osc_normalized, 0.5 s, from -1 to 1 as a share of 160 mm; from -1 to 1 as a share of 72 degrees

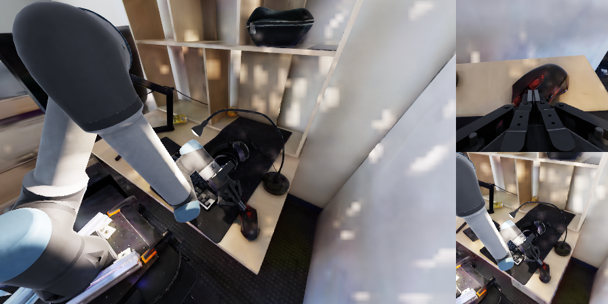R 426 -291 47, 0 -81 -59, -100 0 1, 1. Camera 170 -418 554, 61 44 -65, 58 -81 0

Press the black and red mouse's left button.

[0.002, 0.000, -0.029, 0.000, 0.000, 0.000, 0.99]
